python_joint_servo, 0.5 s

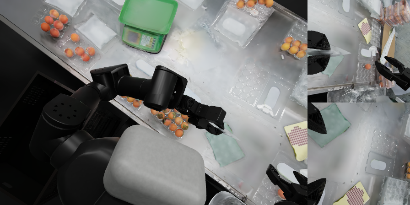R joints 8 -37 -27 -132 31 80 90, 377 -437 237, 52 24 -82, 40 -92 -1, 92. L joints -37 21 -47 -131 43 75 -8, 342 -160 259, 19 -79 -58, -98 -22 -3, 9. Camera 146 31 1002, 15 12 -98, 63 -78 0
right.servo_j([0.133, -0.649, -0.466, -2.311, 0.541, 1.392, 1.578])
right.gripper.move(0.092)
left.servo_j([-0.645, 0.359, -0.824, -2.290, 0.743, 1.317, -0.137])
left.gripper.move(0.009)

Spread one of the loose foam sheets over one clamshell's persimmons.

left.servo_j([-0.646, 0.363, -0.817, -2.298, 0.742, 1.321, -0.145])
left.gripper.move(0.000)
